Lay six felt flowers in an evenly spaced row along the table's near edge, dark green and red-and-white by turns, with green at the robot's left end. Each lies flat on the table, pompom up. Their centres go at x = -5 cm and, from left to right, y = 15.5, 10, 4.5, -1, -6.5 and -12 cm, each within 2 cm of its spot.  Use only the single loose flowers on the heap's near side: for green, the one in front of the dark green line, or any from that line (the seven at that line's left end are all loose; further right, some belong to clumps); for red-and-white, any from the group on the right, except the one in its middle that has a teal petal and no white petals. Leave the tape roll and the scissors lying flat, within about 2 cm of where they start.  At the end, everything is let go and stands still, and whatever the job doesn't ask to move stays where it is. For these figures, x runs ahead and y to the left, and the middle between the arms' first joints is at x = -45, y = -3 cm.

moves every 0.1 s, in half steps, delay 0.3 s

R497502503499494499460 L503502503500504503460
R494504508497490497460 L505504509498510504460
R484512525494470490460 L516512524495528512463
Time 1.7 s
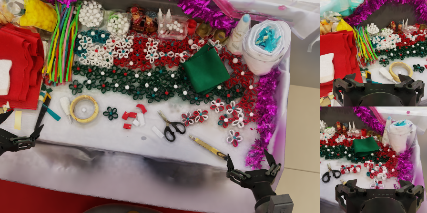C576 R559730275490558581599502511103e542672131 L403729301535558574591498459104e387679155

R472520535488454484477 L523522535492542518482e400490586
R478522544487444479489 L526524544490548522493e393482614
R470524545486442478500 L529530544490552525500
R475526547486442478500 L528530547490554525500
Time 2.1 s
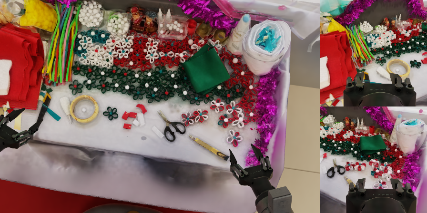C576 R556732278480561577596498526060e550671136 L406730304541562567584502446062e380678162

R470524548487440479500 L524530548490552525500
R477526547486440478500 L523528549490552525500
R479526548486442478500 L524528548490552522500
R477524550486442478500 L523528549492552524500
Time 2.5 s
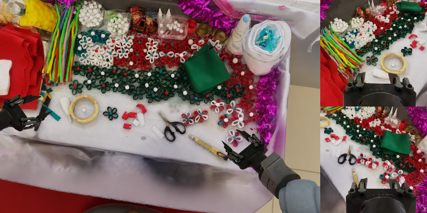C576 R549737287461572557576490564053e570667157 L413736312551573544557509418058e362674188

R477522550484442479500 L521528548490552525500
R473522551486442481500 L524526551490552525500
R474524552487442479500 L525526552490550525500
R476524548486446481500 L521526548489548523500
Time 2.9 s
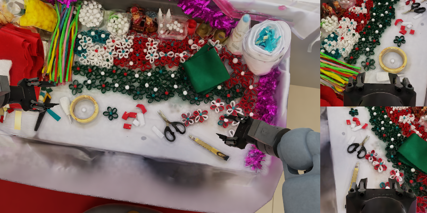C576 R543742295454584530539489591053e576663185 L419741320550584519519510402058e362668218

R476522545486450481500e445456643 L520524544490546522500e592438627
R490516531491466487500e462460598 L508518530492528515500e563448586
R501508516495482491500 L496510517495512510500
R508508500496494496500 L487510503497504505500
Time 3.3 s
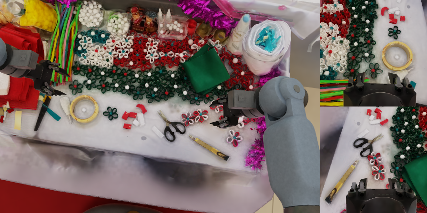C576 R536746305459591503497496600053e568660213 L425746328538592496480504402058e376661244

L497504500
hold
hold
hold
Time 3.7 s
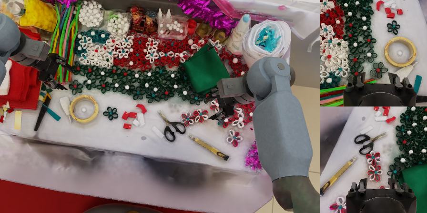C576 R536748308464593495485499599053e563655225 L426748331532594490470500404058e384654254

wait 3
R495502497 L501502499500498500506
R490504495 L504506496500498500506
R486506494 L506508492500498500505
R486510491 L506508492500496500500
R486510491e511492498 L505506493
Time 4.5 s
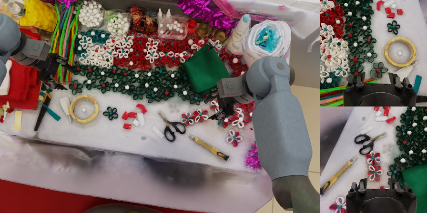C576 R535748308464593495485499599053e563655225 L426748331532594490471500404061e384654254

R489508491e514488501 L503504495500496500500e482494498
R496506493 L503506495e483492499
R495506497 L497508497501498501500
R490508495 L504508499
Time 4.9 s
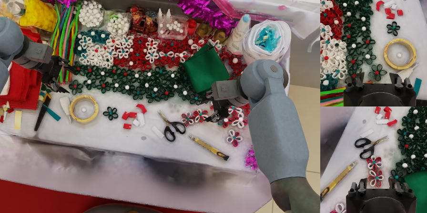C576 R532750306464593495484500599053e564655225 L428750330532594491473500404064e384656253

R489512491 L503510495500496500500
R491510492e507492502 L503508495
R496510496e508488506 L503510497
R507510499 L501512499e497492505
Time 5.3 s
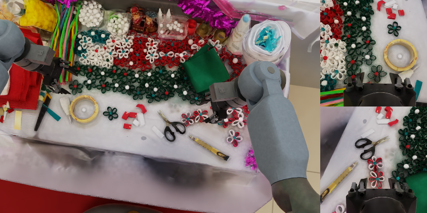C576 R531751306464593495485499599053e565655224 L428751329532594492474500403064e382655253

R507510502 L500516497e498492507
R503508500 L493510501
R499510499 L494510502
R499514499 L500512503
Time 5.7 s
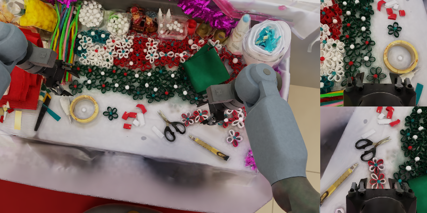C576 R530753305464593495484499599053e565654225 L429753328533594492475500403064e382655253

R500512500e501492507 L503512500
R500514497e500492508 L500512500
R504514499 L499514501
R503512500 L499512501
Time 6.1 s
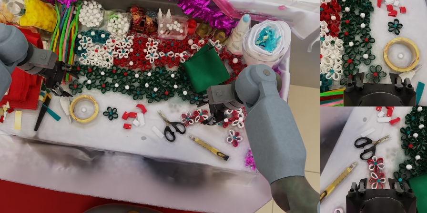C576 R530754305464593495485499599053e565654225 L429756328532594492475500403064e383655253

R500512500 L499512501
R499514499 L499512501
R501516499 L500514500e502494506
R500500500 L500500500
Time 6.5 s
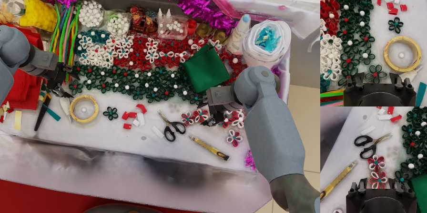C576 R530757305464593495485499599053e564653226 L429758328532594491475500403064e384655254

L500500500
hold
R503504497
R503504497
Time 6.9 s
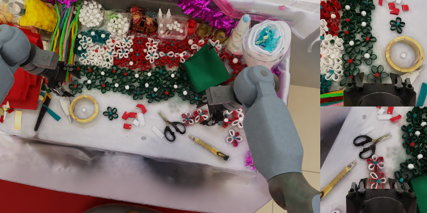C576 R529757306464593495484499599053e563653227 L429758329532594492475500403065e384654255

hold
R504500496500500500481 L497498497500500497477
R506498495500500500481 L496494496500500497477
R504498496500500500486 L495494497500500500483
L499498499500500500494
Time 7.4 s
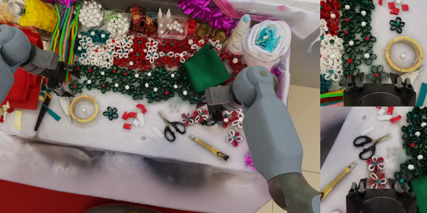C576 R529757305464593495484499599050e564653227 L429758329532594492475500403063e384654255

L503498500500500500495
L500498500500500500495
R500500500500502500506 L499498501500500500505
R500490500500500500504 L500488500
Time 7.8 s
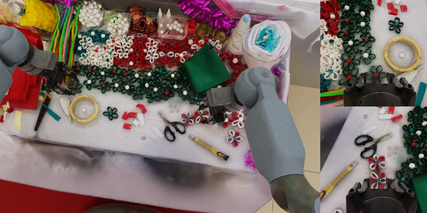C576 R530757305464593495484499599037e565653226 L428757329533594492475500403048e383654254

R500480500 L500480500
R497460503 L500462503
R497446505 L501450501
R474452504501502501500 L505456493501498499500
R453466499 L508468482501496499500
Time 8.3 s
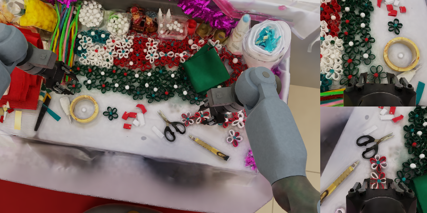C576 R531755303465593494484500599037e566653225 L428755328532594491475500403048e381653254

R404482486501502501500e502502496 L513488454501492499500
R373494474501506501500e492510497 L516496437501488499500e436502452
R352500466500504500500 L518498427499488499500e436500450
R346498465499502501500 L518498427500490500500
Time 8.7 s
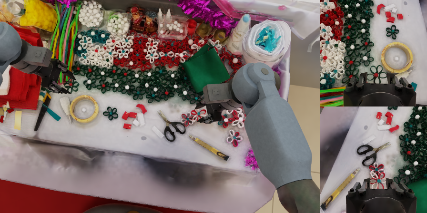C576 R525747304464593495487500599037e568652224 L428748326533594493479500402048e374653250

R345496467501502501500 L521498428501490499500
R350496467501504501500 L520498426501488499500
R348498464501504501500 L521496428499488499500
R348496467501504501500 L520496426499488499500
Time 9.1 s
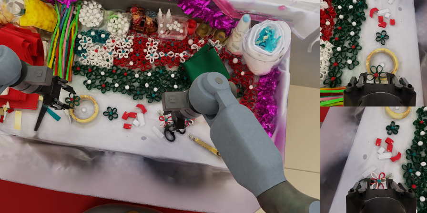C576 R497747298465593497492500600037e564656224 L430748313533594496489500401048e362654240

R349498466500506503500 L517496429501488499500
R352500466500506503500 L516498427501488499500
R380510470 L518506439499490499500
R405516477500502500500 L516514451499492499500
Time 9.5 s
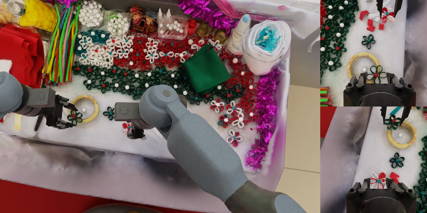C576 R468747292464593499497500600037e553662226 L433748299534594500499500400048e355655230

R454532490e452524492 L507526475
R481538493e468522485 L501534489
R499538499 L499536499
R500532503 L497536497e513520491
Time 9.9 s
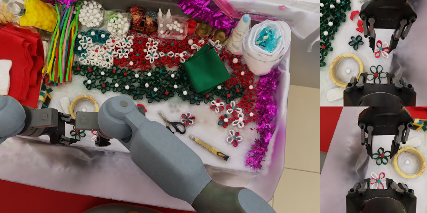C576 R446749287464593501500499600037e540667228 L436750289534594502506500400048e351656222

R497518503 L497524497e510516491
R499510501 L500512497
R497502503500500500514 L500502503500500500514
R497502503500500500512 L501502501500500500512
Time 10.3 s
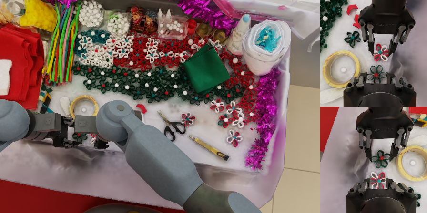C576 R445756286464593500500500600037e535670226 L436756288534594502506500400048e353658221

R499500501500500500509 L499500501500500500509
hold
hold
hold
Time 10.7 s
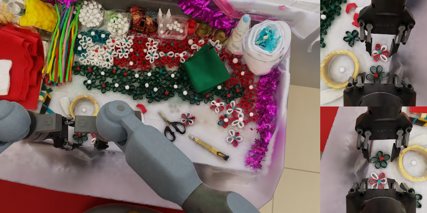C576 R445757286464593500500500600047e535670225 L436757288534594502506500400058e353659220

R500490503 L500490500
R500480503 L500478500
R499460501 L500460503
R500446503 L501446504
R514454506501498501511 L505456512
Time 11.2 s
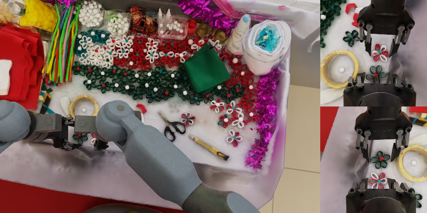C576 R445756286464593500500500600048e535670226 L436756288534594502506499400059e353659220

R526468509501496501511 L509470516501504499500
R577486517500494500508 L515486541500514500500
R612492526501490501500 L522496564500520500500
R644496538501490499500 L523500584503522500500
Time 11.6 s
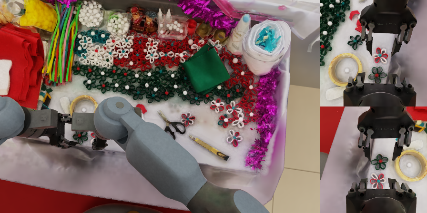C576 R447748286464593500499500600054e539668227 L436748289534594502506500400059e352656222

R647496535501488499500 L519504585501522501500
R647496538500488500500 L519502585500522503500
R649498536500488500500 L519502588499522501500
R651498537500490500500 L516502587500522500500
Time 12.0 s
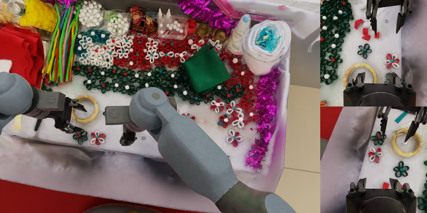C576 R469747291464593497491500600059e552663226 L441747301535594497490500400059e360657233

R651498534500490500500 L513504587501520501500
R647498535501490499500 L512504580500520503500
R640498534500490497500 L515504577500520503500
R596496524499494499500 L504504555500512503500
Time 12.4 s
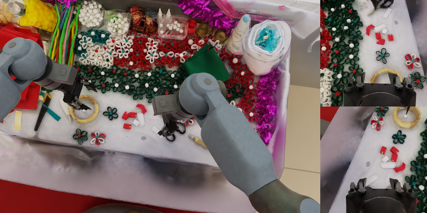C576 R498747297464593493481500598059e563656225 L447747317534594491472501404059e375655249

R557496516 L494504532
R521498505 L488506511
R507498505e507488505 L497502503
R500496503e507488505 Le504492507
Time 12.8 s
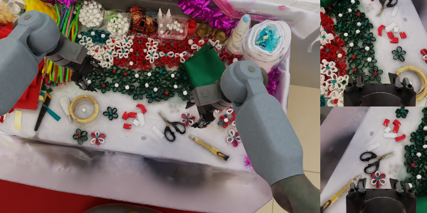C576 R521747302465593491475500597059e567651226 L450747330532594488460502408059e392650260

R504496502
hold
hold
hold
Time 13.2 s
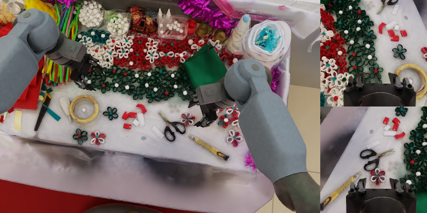C576 R523747302465593491475500597059e568649227 L450747330532594487461501408059e393649261

hold
hold
hold
hold
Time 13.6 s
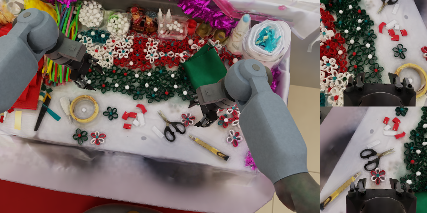C576 R523747302465593491475500597059e568649227 L449747330531594487461501408059e393649261

hold
R496512498 L510510496500506500490
R490522498 L520522490500508500490
R488530495 L525530486499508499492
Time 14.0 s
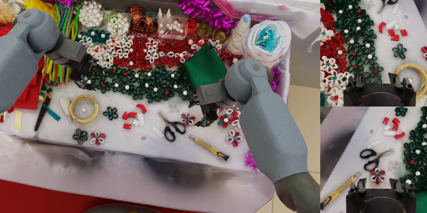C576 R523747303465593491475500597059e568649227 L449747330531594487461501408059e393649261

R488536492 L519534486497508500500
R495536494 L505536490
R496534496 L500532497
R497526497e494498508 L496522501e510498502
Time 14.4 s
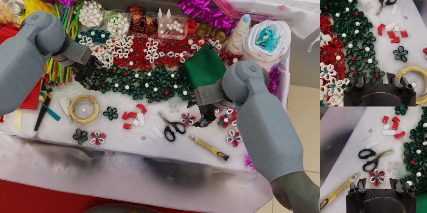C576 R522750303465593491475500597059e566650227 L453751329531594486456501410049e397649262

R499520496e497496508 L496516498e504498502
R501510499 L499508499e497500500
R499504501 L501504499
R496502501501498501473 L503502500501500499483
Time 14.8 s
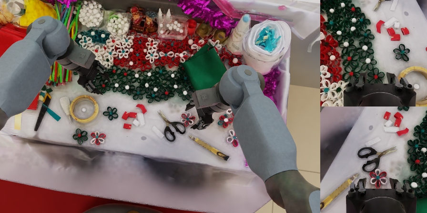C576 R521756302465593491475500597059e564651228 L453756328531594485456500410049e403650263

R496502501501498501473 L504500499501500499483
R497502500500498500480 L503500497500500500487
R499502499500500500494 L502502496500500500495
R497500500500500500495 L502502496500500500495
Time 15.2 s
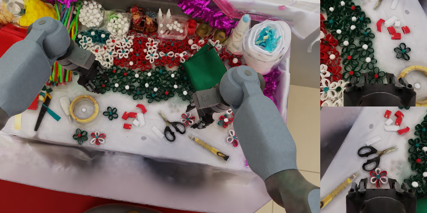C576 R521757302465593491475500597045e564651229 L453757329531594486456501410041e403649263

R499500499500500500495 L503500497500500500495
R500500500500500500505 L500500500500500500505
hold
hold
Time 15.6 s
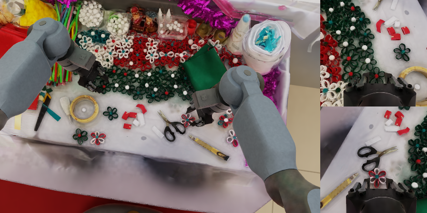C576 R521757302465593491475500597037e564651229 L454757328531594485456501410037e402650263

R500490500 L500490500
R500480500 L500478500
R500462500 L501462499
R497446503 L504450496
R459454491501504501500 L515458465500496500500
R425468476501508501500 L524470433501492499500
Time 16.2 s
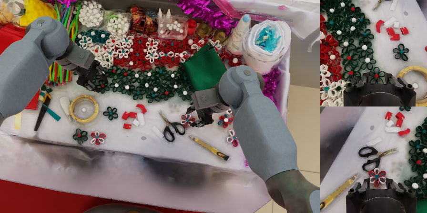C576 R521755301465593490475500597037e565650228 L453754328530594485456500410037e399650262

R384486454501510501500 L536488387500492497500
R363494442501514501500 L545494367500490497500e405524435
R352498436500514503500 L548494355500488497500e417522434
R351498437500514503500 L545494355500488497500
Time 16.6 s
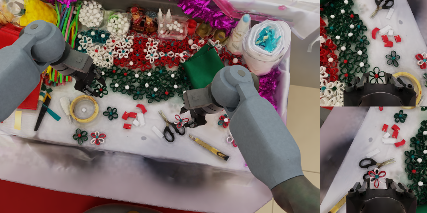C576 R512747299465594493480500598037e568650225 L454748320530594488462500407037e385651257

R373504447500510503500 L540502373500492497500
R394512453500508503500 L534508397500494497500
R444528473 L519522443
R475538484 L507534475
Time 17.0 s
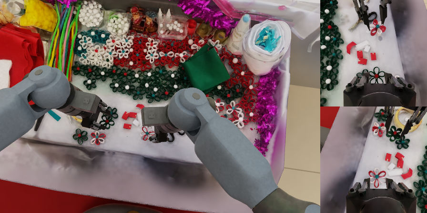C576 R485747288464593497492500600037e565657222 L460748294532594491473500404037e369656244

R500540497 L500536497
R500536497 L500536497e515522487
R497524497 L499526499e512518489
R497514497 L500514497
